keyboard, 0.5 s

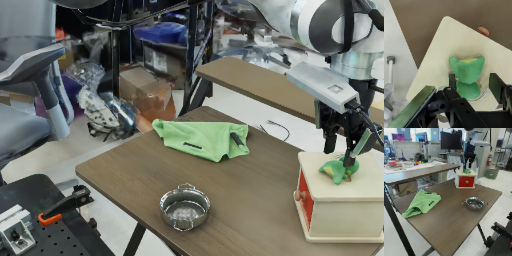R 272 493 738, -2 100 -1, -47 0 88, 48. Camera 649, 0 51 86, 100 0 0

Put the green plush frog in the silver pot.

> f13 x1
